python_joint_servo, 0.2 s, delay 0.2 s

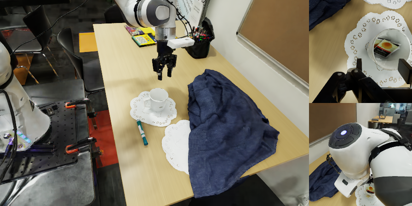R joints 38 32 -23 -113 -11 134 -89, 575 98 158, -3 -35 -94, -91 -37 16, 62. Camera 274 -465 654, 29 62 -73, 94 -34 8
arm.servo_j([0.663, 0.550, -0.406, -1.970, -0.185, 2.338, -1.561])
arm.gripper.move(0.062)

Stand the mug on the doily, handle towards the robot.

arm.servo_j([0.684, 0.527, -0.420, -1.972, -0.213, 2.307, -1.549])
